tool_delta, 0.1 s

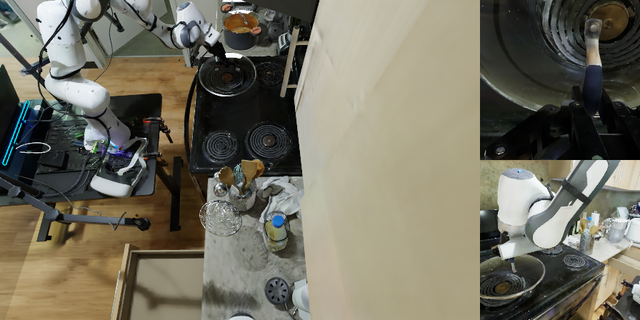R -83 979 1036, 46 89 -2, 3 1 100, 20. Camera 1117, -1 90 44, 100 1 0

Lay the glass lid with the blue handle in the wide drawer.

R501502503500500500480
